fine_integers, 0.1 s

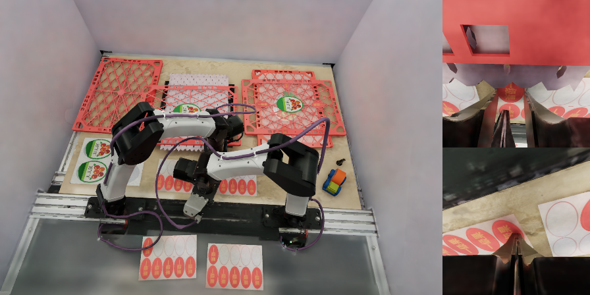R 104 -17 14, 1 1 -100, 34 94 1, 0. L 173 -28 15, -3 0 -100, 5 -100 -1, 32. Camera -180 -47 867, 46 0 -89, 5 -100 2
10354,-1672,1443,5382,30908,191,0,17326,-2757,1459,-31355,-748,498,3191

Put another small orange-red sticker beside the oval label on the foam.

10378,-2438,143,5339,30928,23,0,17409,-2774,2260,-31023,-616,253,2682
